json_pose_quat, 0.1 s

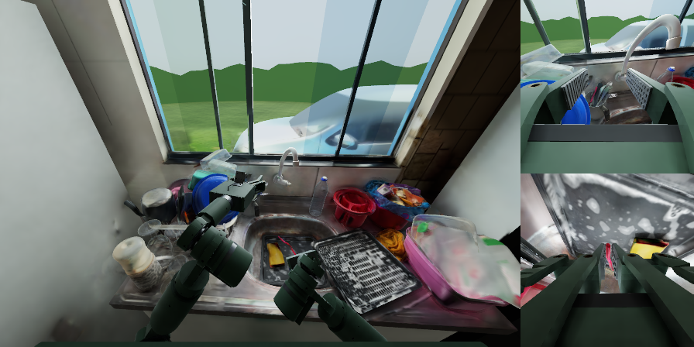R 496 -150 -27, 55 -10 -83, -17 96 -22, 9. L 606 31 303, 93 -25 -27, -26 -97 0, 60. Base. Camera 104 0 631, 85 0 -53, 0 -100 0
{"right": {"position": [0.496, -0.150, -0.027], "rotation": [0.278, -0.113, 0.950, -0.085], "gripper": 0.009}, "left": {"position": [0.606, 0.031, 0.303], "rotation": [0.077, 0.791, -0.103, 0.598], "gripper": 0.060}, "base": [0.000, 0.000, 0.000]}

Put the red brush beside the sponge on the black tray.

{"right": {"position": [0.496, -0.149, -0.030], "gripper": 0.004}, "base": [0.000, 0.000, 0.001]}
